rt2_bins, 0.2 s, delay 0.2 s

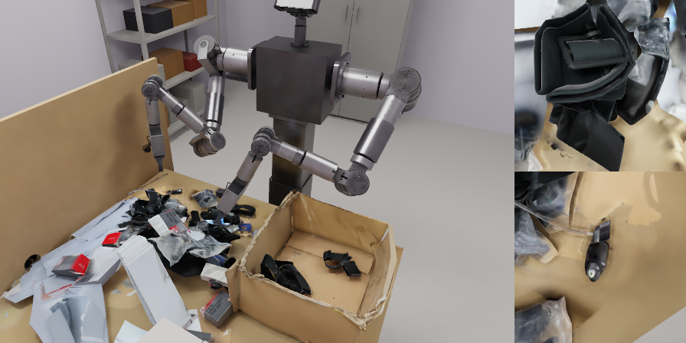R 383 -413 160, 4 -1 -100, -68 -73 -2, 80. L 502 -41 137, 15 -40 -90, -98 -16 -10, 70. Camera 1281 507 957, -73 -39 -56, -47 88 0

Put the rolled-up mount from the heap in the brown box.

0 128 128 128 128 128 128 0 133 125 114 133 130 129 33
